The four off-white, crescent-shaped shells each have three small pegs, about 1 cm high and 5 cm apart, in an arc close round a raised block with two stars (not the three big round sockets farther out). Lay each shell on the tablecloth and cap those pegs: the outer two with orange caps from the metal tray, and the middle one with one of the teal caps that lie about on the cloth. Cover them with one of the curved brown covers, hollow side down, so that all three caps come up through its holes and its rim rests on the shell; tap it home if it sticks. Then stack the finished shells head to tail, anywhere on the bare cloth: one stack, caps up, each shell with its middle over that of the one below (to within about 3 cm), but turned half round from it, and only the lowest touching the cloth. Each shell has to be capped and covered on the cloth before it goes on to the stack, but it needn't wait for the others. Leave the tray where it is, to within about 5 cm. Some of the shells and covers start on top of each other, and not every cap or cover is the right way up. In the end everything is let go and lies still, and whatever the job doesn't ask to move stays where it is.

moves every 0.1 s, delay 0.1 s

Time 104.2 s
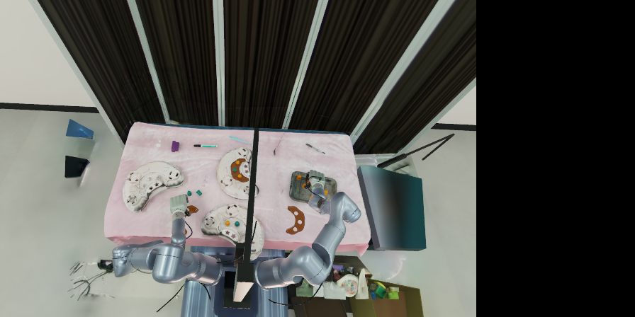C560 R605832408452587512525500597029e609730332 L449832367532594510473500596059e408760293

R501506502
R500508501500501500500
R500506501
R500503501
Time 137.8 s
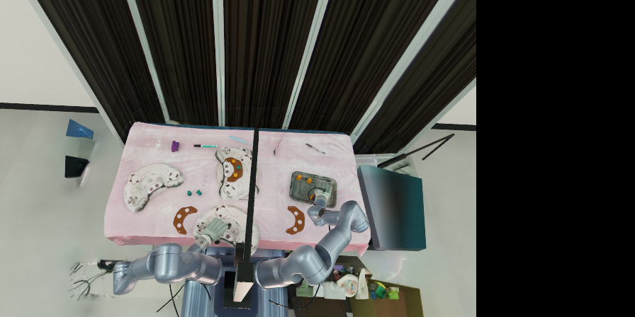C560 R615835392465593514536500593035e616733324 L495837335527596497558486580070e410764279

R500509499
R500508499
R500508499
R500509498
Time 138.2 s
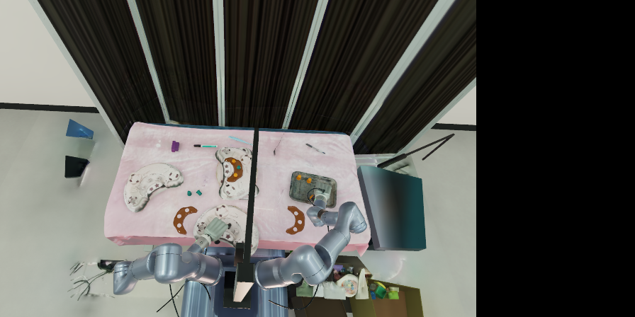C560 R615838392465592514536500593035e616736324 L495837335527596497558486580070e411764279

R500508498
R500505498499500500475
R500503498499500499475
R500502498499500499493
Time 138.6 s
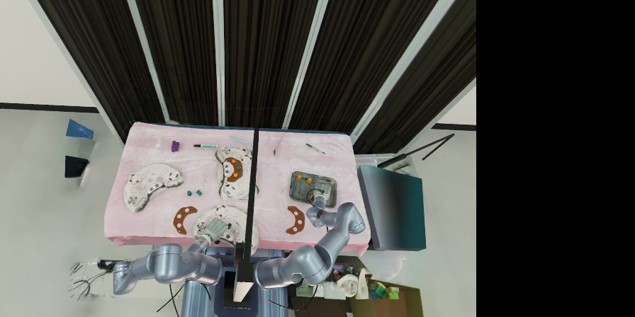C560 R615840392465593514536500593018e615737324 L495837335527596497558486580070e411764279

hold
hold
hold
R499488499
R498475499500499500500
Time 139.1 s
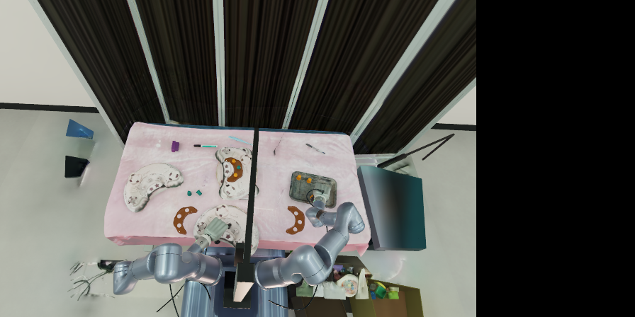C560 R615840392465593513536501593017e615737325 L495837335527596497558486580070e411764279

R492475498501495500500
R484483495501492500500
R474492491500489501500
R471496488500487501500
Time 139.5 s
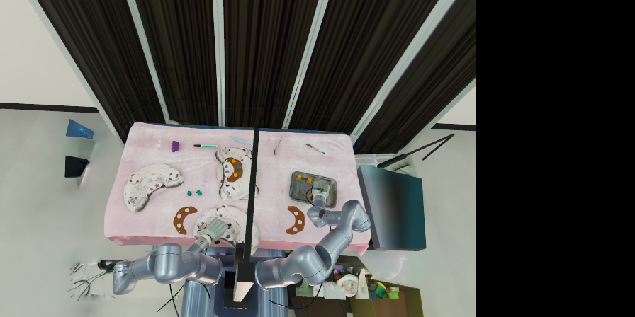C560 R609832390464593510528500596017e617730324 L495837335527596497558486580070e411764279

R469498487500485500500
R469498487501485500500
R469497487501485500500 L500499500500501500537
R469498487500485500500 L500499500500501500538
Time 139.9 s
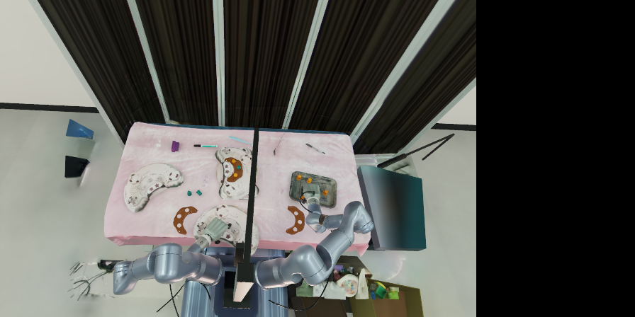C560 R596831385462592503507500600017e618729323 L495837335527596497558486580073e411764279

R468498488500485500500 L499500500500500501522
R468498487500485501500 L499500500500500501506
R467498487500485501500
R468498487500485500500 L500499500
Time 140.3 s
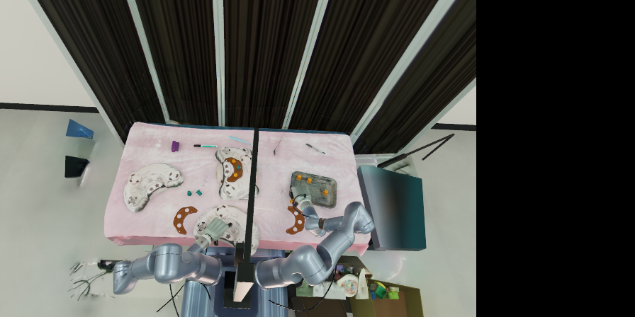C560 R583830380462592495486500599017e619729322 L495837335527596497559486580097e410764279

R467498487500485500500 L500486500
R466498487500485501500 L499473500
R466498486500485501500 L497478503
R466498487500484501500 L493489505497499500500
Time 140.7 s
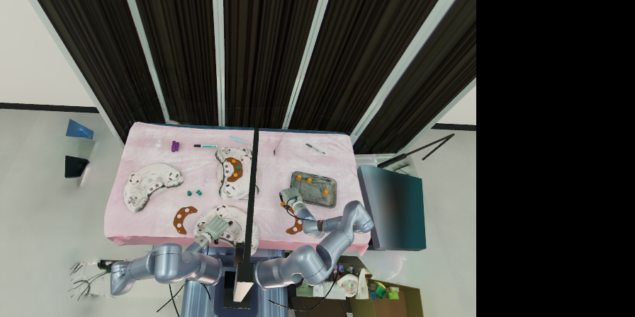C560 R570830375463592487466499594017e618729323 L496830336527596497559486580097e408762279

R465498487500484501500 L487495513496500503460
R466498487501485500500 L483498519495501504460
R466498486501485500500 L479500523495500505460
R465498486500485501500 L479501524495500505478
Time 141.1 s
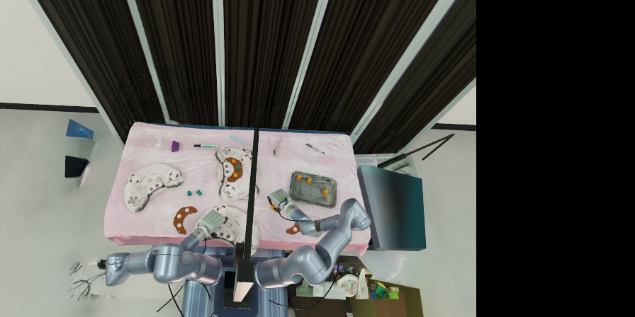C560 R556829371467592480446499584017e616729326 L490828342523597491559493580052e404756287

R466498487500484501500 L478501525495500505493
R466498487500484500500 L477501525495501505500
R467498488500485500500 L477501525495501505500
R466497488500485501500 L477501526496501505500e498472531
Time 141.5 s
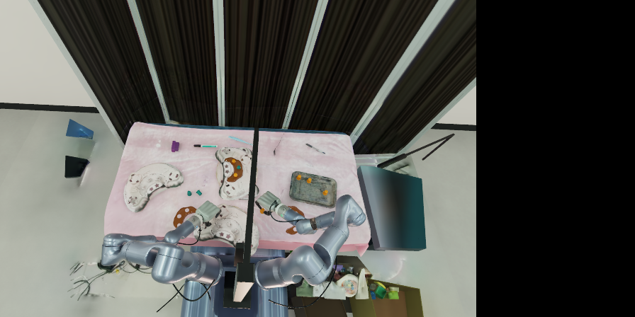C560 R542828365471592473429499570017e612729329 L481828352516597484559503580036e402747301

R466497489501485501500 L478501525497501504500
R466497489501485501500 L478500525498501504500
R465497488501485501500 L478500525
R466497488501484500500 L478500526
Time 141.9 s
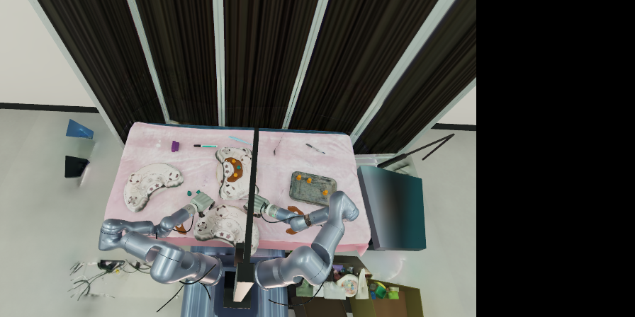C560 R529828360477592468416498554017e607730334 L472828363511597480559510580036e401738309

R466497488500484500500 L477501524501501502500
R466498489501485500500 L477501524
R466498489501485501500 L478501524502501500500
R466497487500485501500 L478501524503501499500
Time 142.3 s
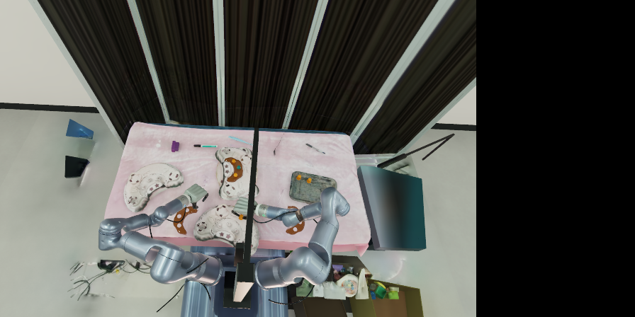C560 R515827355484592463406497535017e600731338 L463829374510598481560509580036e401738309

R467498489502484500500e481505508 L479503522503501498500
R466498488501484500500 L479502523503500498500
R468498489502484500500 L481502522503500498500
R472498491503485500500 L483501520503501498500
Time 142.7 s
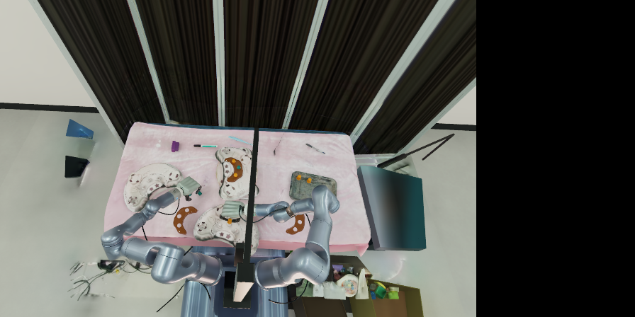C560 R501826350491591459401497515017e592732341 L453829384511598486560505580036e402747303

R480499494503489500500 L489500513
R485502496503491500500 L492503510502500498500
R486503495501493500500 L494505511e510516500
R487502495501493500500 L495506508
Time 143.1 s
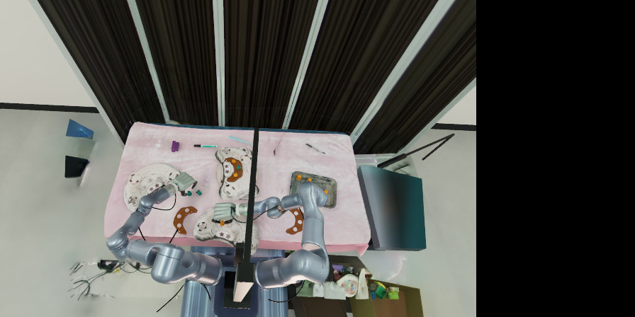C560 R493826347496592460400496501017e580730345 L448830390513599489561501579036e405753302

R492501497501496501500 L497503505
R497503500 L500504503
R499505500 L501506502
R500506500 L502507501
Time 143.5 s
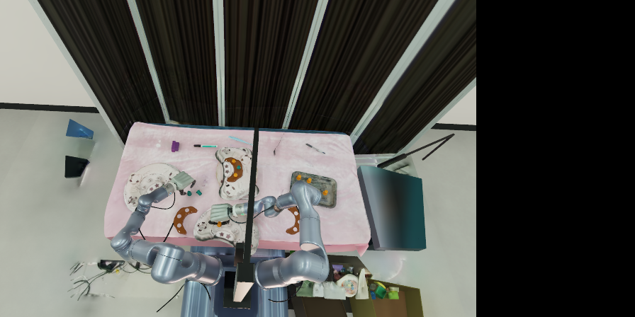C560 R490827347498592461400496496017e576730346 L446832392513599489561501580036e408757303

R500506499 L502507501
R500505499 L502507501
R499505500500499500500 L502506501501500499500
R500504500 L502504501
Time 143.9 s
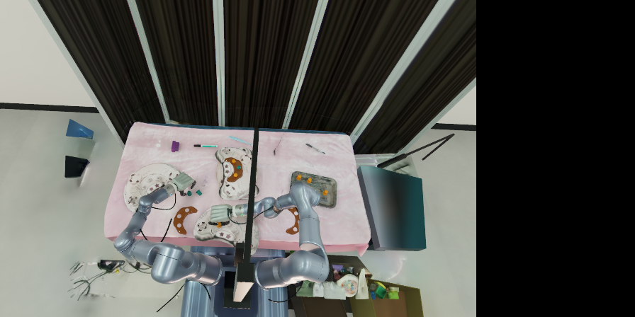C560 R490829346498592460400496496017e575732346 L446835392513599489561501580036e409759303

L501501500
L500500500
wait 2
R501500503 L501505499
R502501505 L501510499
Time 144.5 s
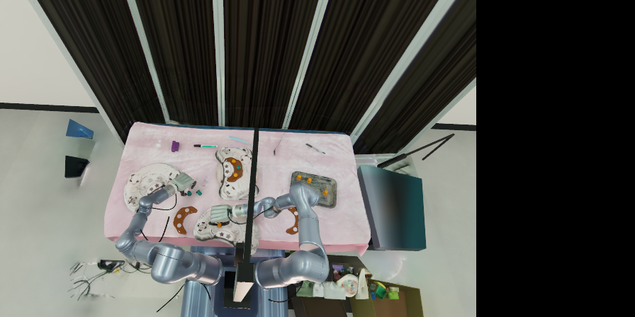C560 R490830346498592460400496495017e574732346 L446836392514599490561500580036e410760303

R502501505 L501508498
L501506500
R500501500 L501507501
L502508500
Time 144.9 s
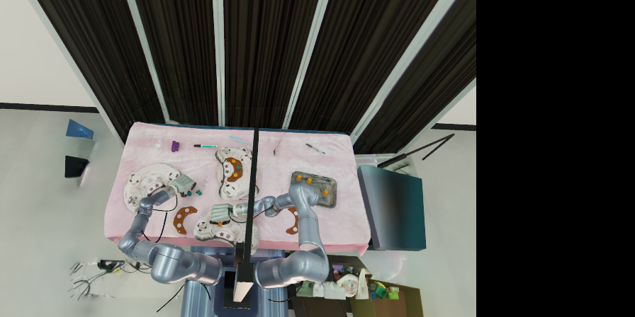C560 R491830348498592461400496495017e574732346 L446840392514599490560500580036e412762303

L503504500
R500502500 L502502501500500500475
R500504500 L501500501500500500475
R500505500 L501500501501500500493
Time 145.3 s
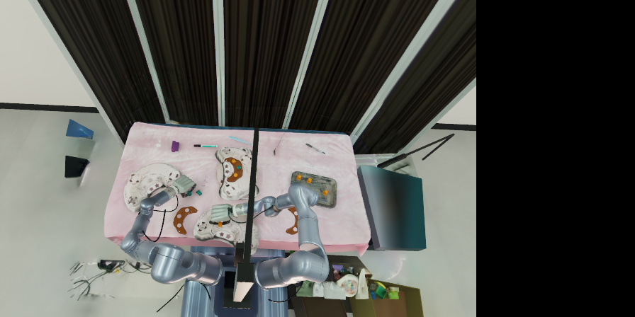C560 R491831348498592461400496495017e573732346 L446842392514598490560500580018e413764304

R500506500
R500504500
hold
hold
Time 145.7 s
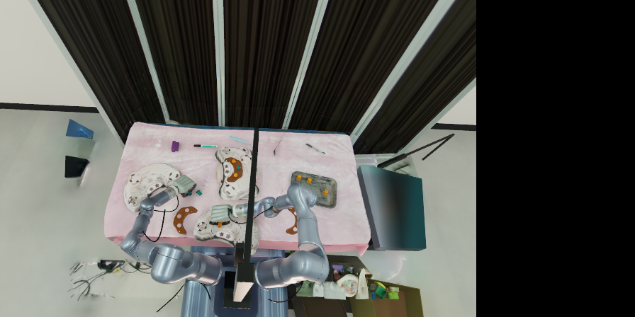C560 R491833348498592461400496495017e573734346 L446842392514599490560499580017e414764304

hold
R500501500
R500503500
R500502500500500500518
R500501500500500500518
R501488501500500500508
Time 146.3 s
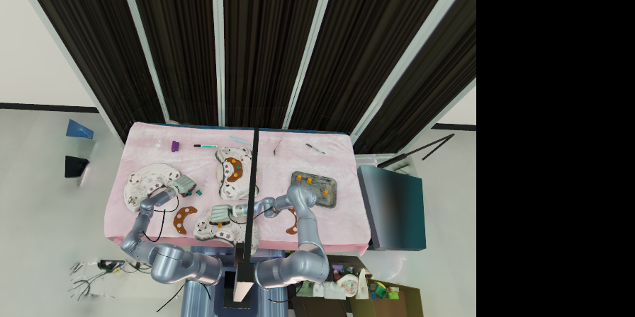C560 R491833348498592461400496495021e573734346 L446842392514599490560499580017e414764304

R502477501500501500500
R507479507500505501500
R513487511499508500500
R522496516498513500508
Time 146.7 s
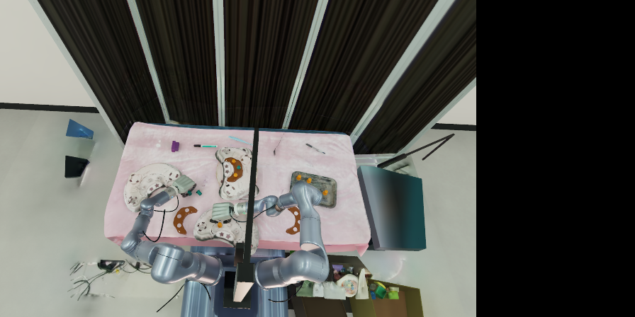C560 R493827349496592461400495499024e578730345 L446842392514599490560499580016e414764304

R525498519499516501508
R529501519498518501505
R528500518497518501500
R528500518496518501500
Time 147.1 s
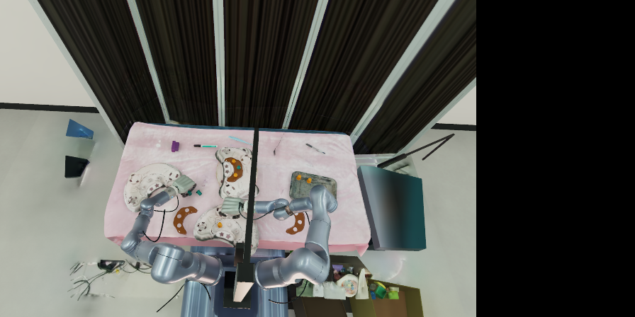C560 R504827357488592463402495519029e593734341 L446842392514599490560499580016e414764304

R527500518496518502500
R527500519498518502500
R528501519498518501500
R528501519498517501500
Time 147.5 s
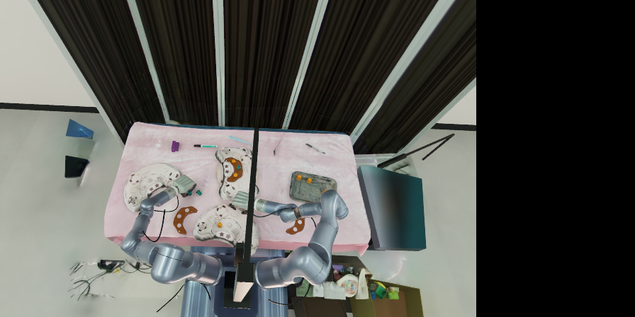C560 R515827365477591465410494543029e602735336 L446842392514599490560499580016e414764304

R528501520499517501500
R529501519499517501500
R529501519498517501500
R529501520498517501500 L501487499
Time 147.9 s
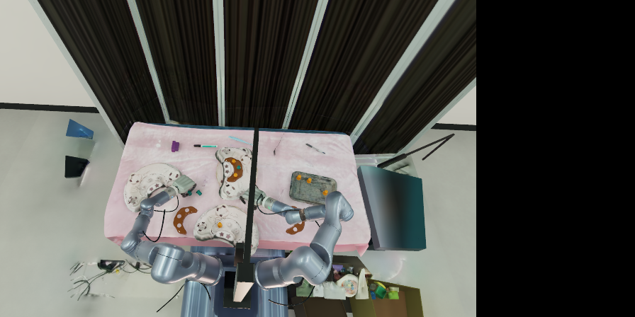C560 R527828373468590470423494563029e605734334 L446842392514599490560499580016e413763303

R528501520499516501500 L502474499499501500500
R528502519499516501500 L505478494500504502500
R529502519499517500500 L509486489500506502500
R530501520499517500500 L519493483499508501500
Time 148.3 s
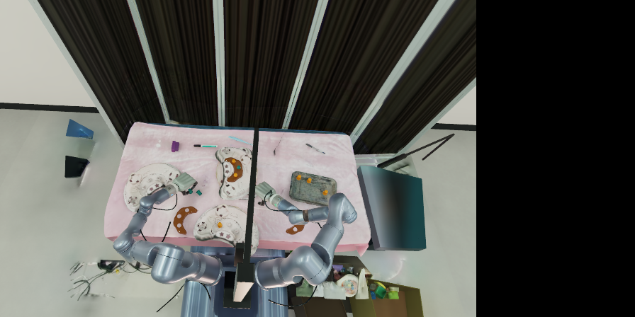C560 R538828381461589477440494580029e608733332 L449833391514598490563499578016e409758302

R528501520499516501500 L522495481500509501500
R528501520499516501500 L525497479499510501500
R529501521499517501500 L523497480499510501500
R529500521499517501500 L524496481500510502500
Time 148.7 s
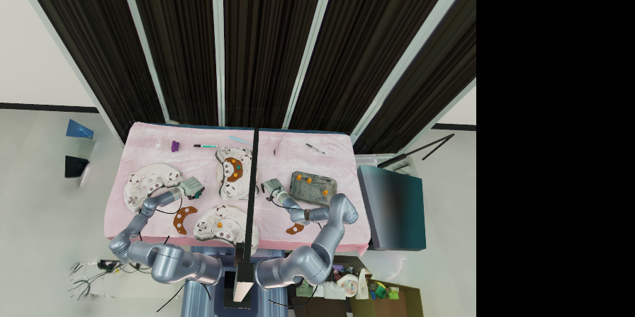C560 R550829388456588485460495592029e608733332 L459831383512598487572500569016e406756301

R528500521500517501500 L526496480500510501500
R527500521500517501500 L525496480499510501500
R526500521499517501500 L524496480499510501500
R526500521499516501500 L525496481500511501500
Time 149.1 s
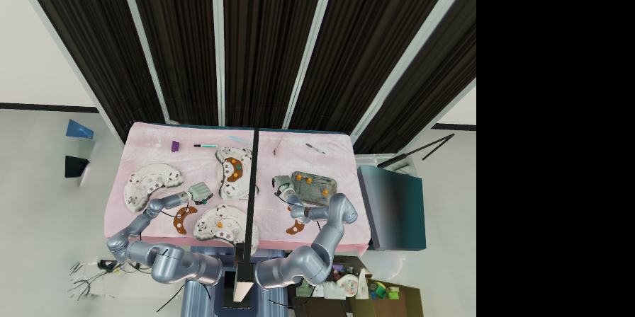C560 R563830396452588496484496599029e608733332 L470829374510598485581501558016e405753302

R526500521500516501500 L525496481500510501500
R527500521499516501500 L526496480500510501500
R526500521499516501500 L525496480500510501500
R526500521500516501500 L525496481499510501500
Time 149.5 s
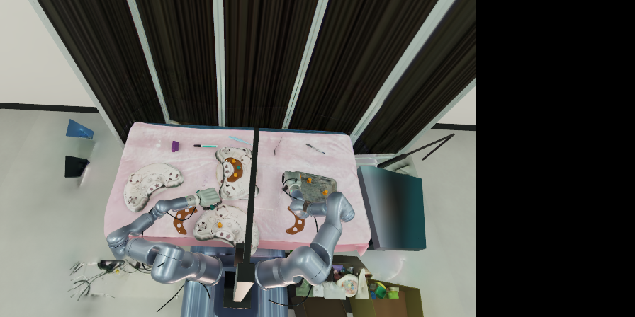C560 R575830405452587506507497600029e605733334 L481827366507598484589501546016e405751305

R525501520499517501500 L525496481499510502500
R526501521499517501500 L525496481500511502500
R524500521500516502500 L525496481501511501500
R525501520499516502500 L525496481500510501500
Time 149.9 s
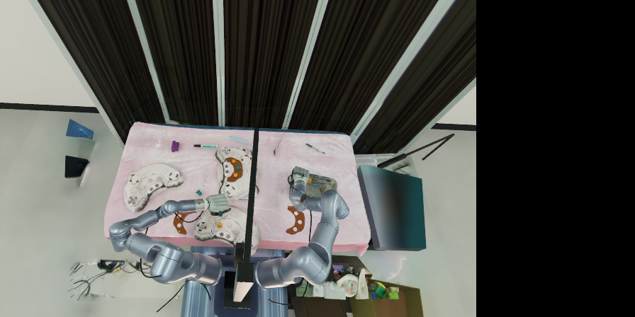C560 R587831413454587517531498595029e601734337 L492825358504598482595502532016e406748311

R522501519499515501500 L523497482500509501500
R512500513500510501500 L514498490501506501500
R508502509500507502500 L509503493500504501500
R510503509499507502500 L507505495500503501500
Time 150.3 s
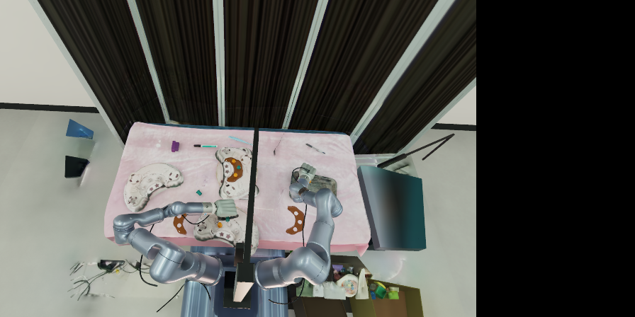C560 R596831419457587524547499588029e596736339 L500823351501598482597503522016e408746317

R510502510500507501500 L507506494500503500500
R503501506500504501500 L503504497
R498503502 L501506498
R498504502 L499508500
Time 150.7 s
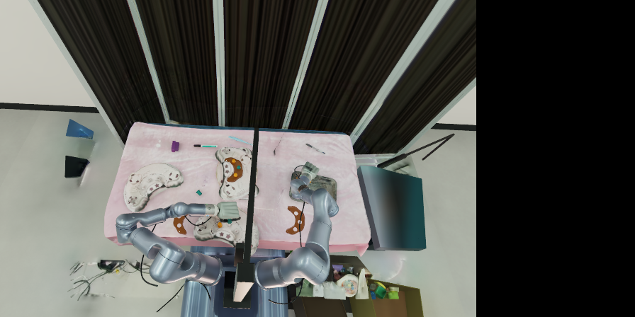C560 R600832421459587527554500584029e594738339 L502825350501598482598503519016e409748318

R497505501 L499509499
R498504500500501501500 L499509499
R499504500 L500508500
R499504501 L500508500
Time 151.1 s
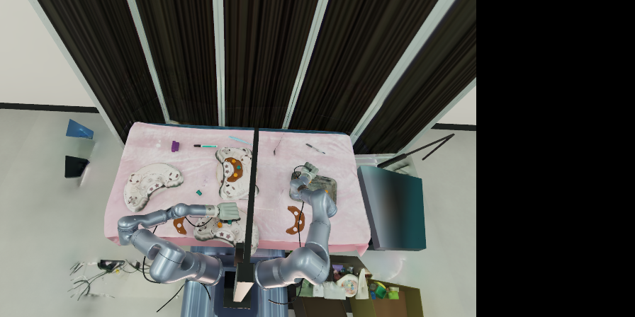C560 R599834422458587527554500584029e593740340 L502828349501598482598503519016e410750316

R499504501 L499507500
R499502500 L499504499
hold
hold
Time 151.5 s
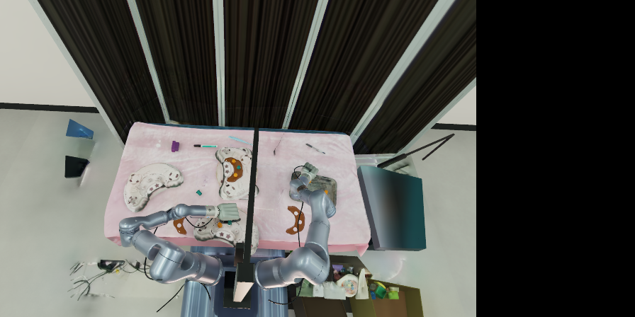C560 R599835422458587527555500584029e592741339 L502830350501598482598503519016e411752316

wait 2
R499505501 L499501498
R501509502 L498501497
R500512501 L498501498
R500510500 L498502500
R500509499 L499502500
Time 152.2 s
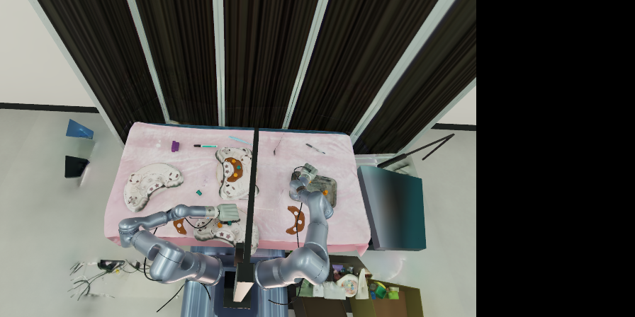C560 R599838423458586527555500584029e591744339 L502831349501598482598503519016e411753315

R501507500
R500504500500500499477 L500502500
R500502500500500499477 L500504500
R500500500500500500493 L500505500
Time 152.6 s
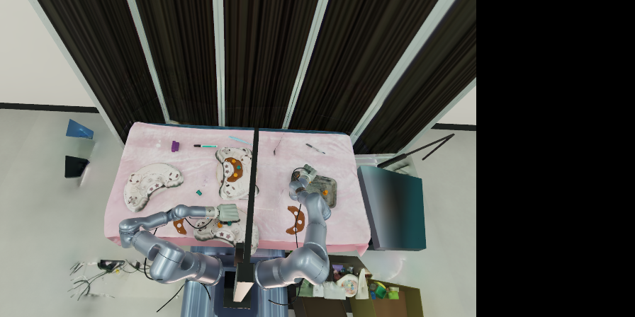C560 R599841422458587527555501583019e589747339 L502831349501598482598503519016e411753315

L499506500
L499504500
hold
hold
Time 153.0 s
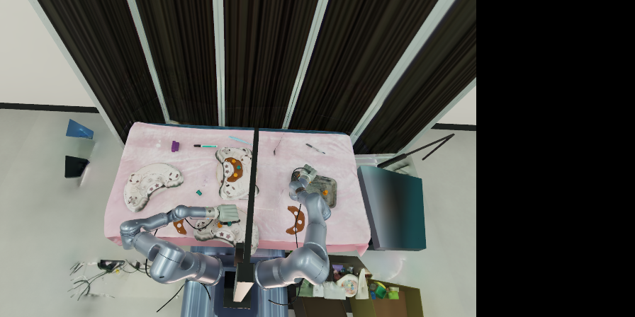C560 R600841422458587527555500583016e590746339 L502833349501598482598503519016e411755314

hold
R499487500
R498474499500499500500
R494474495501496500500
R488483489501493500500
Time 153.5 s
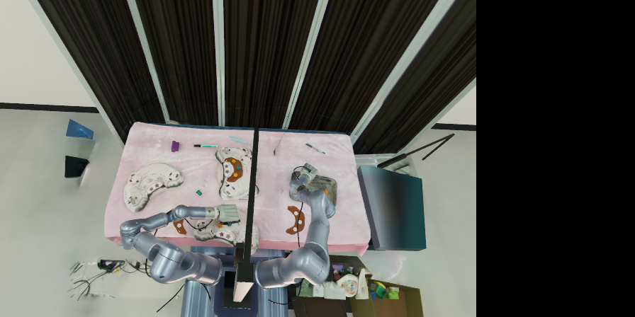C560 R598835422457586527554501584016e593741339 L502833349501598482598503519016e412755314

R481493480500488499500
R479496477500486499500
R477498475499486499500
R477498476500486500500
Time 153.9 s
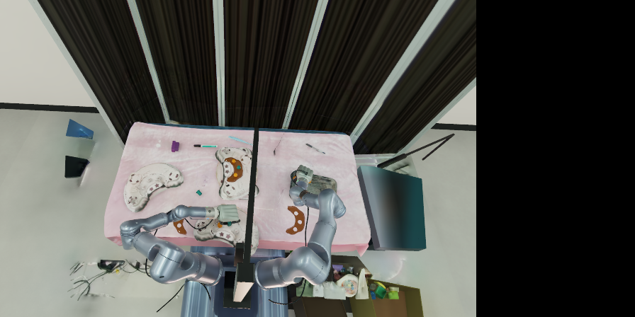C560 R589832414453586519539501592016e600735337 L502833349501598482598503519016e412755314

R477498476500486500500
R478498475500486499500
R476497476500486500500 L500501500
R477498475500487500500 L500503500
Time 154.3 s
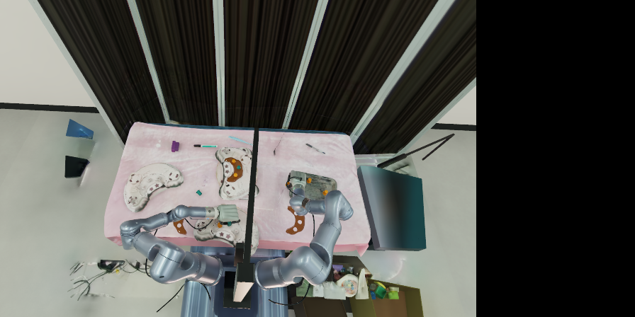C560 R579831404450586509519501598016e605732335 L502833349501598482598503519016e412755314

R477498475500487500500 L500502500500500500518
R476499475500486500500 L500501500500500500518
R476498476500486500500 L499488500500500500509
R476498476500486500500 L498476500
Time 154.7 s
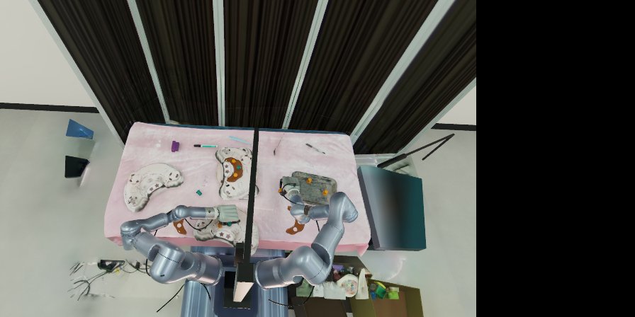C560 R568830394449586499499501600016e608731333 L502833348501598481598503519024e411755313

R476498476500486500500 L491480501502497498500
R476499475500486500500 L484490499503494497500
R475499475500486501500 L474497496502490495526
R475498475500486501500 L469499495502488493526
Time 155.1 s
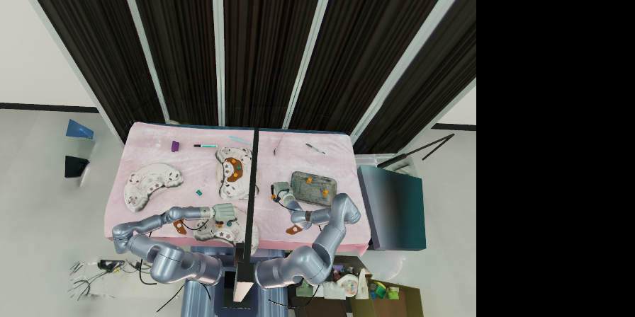C560 R557829384450586489479501598016e610731331 L496827348504599485597500525030e407752306

R475498476500486500500 L467501493501486491514
R475498476500486500500 L468501494502486491505
R475498475500486500500 L468501494501486493500
R474498475500486500500 L468501494501487494500
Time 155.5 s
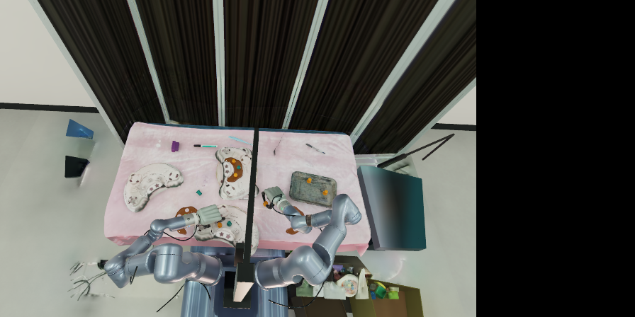C560 R547828374453586479460501592016e610731331 L482828346517598490590489541046e407759280

R473499475500486501500 L467501495500487496500
R473499475500485501500 L468501495499486498500
R473499474500485500500 L467501496499487500500
R473498475500486500500 L467501495498487501500
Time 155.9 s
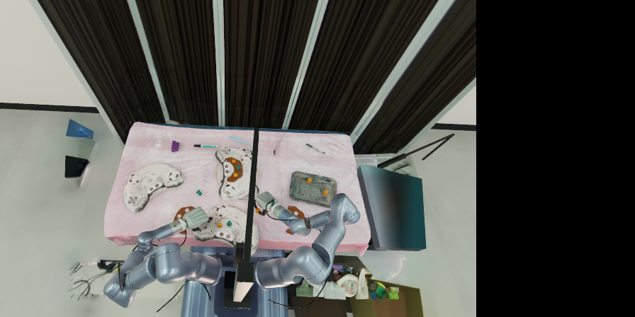C560 R536828364458585470442500582016e609732332 L469829344522597494581485557046e410759265

R473498474500486501500 L465501495497487502500
R473498475500485501500 L465501496496487504500
R473498474500485500500 L465501497496487505500
R473498475500486500500 L465501496496488505500
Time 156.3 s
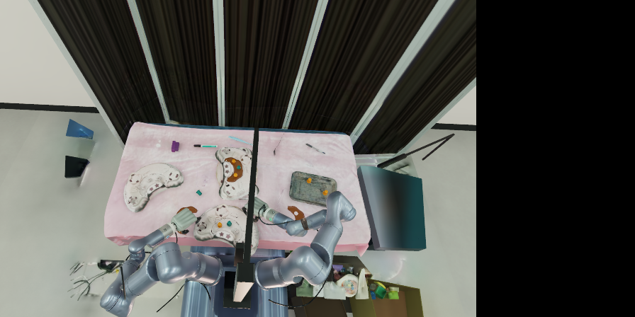C560 R526827354464585462427500568016e605732334 L455830342520598493569491572046e411755257

R474499475499487501500 L470504496496489505500
R478499479500488501500 L478506498498492504500
R484499484500490500500 L486506499498495502500
R487500489500493500500 L492509500499497501500
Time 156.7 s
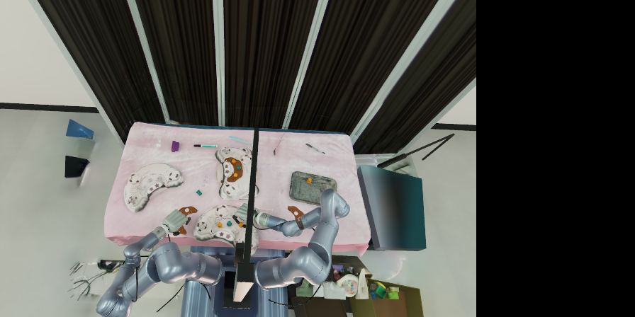C560 R516826345471585456416500555016e601733337 L444832341515598491559499581046e411752253

R489501491500494500500 L496512501
R490502492501495500500 L500511501
R491501494501496500500 L500508502
R495503497 L501503503
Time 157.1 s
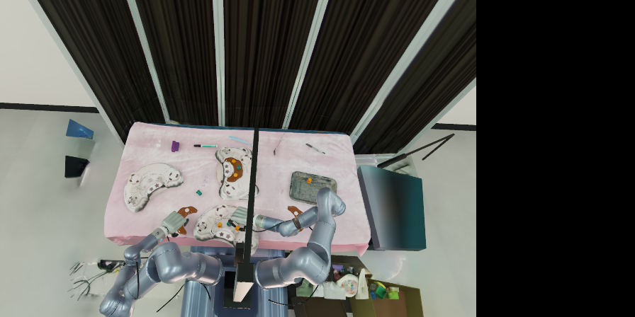C560 R512827341475585454412500548016e598733339 L442836340514598490558500582046e413754253

R499507500 L501500502
R499508500 L501499502
R500508499 L501499502
R500507499 L500499502
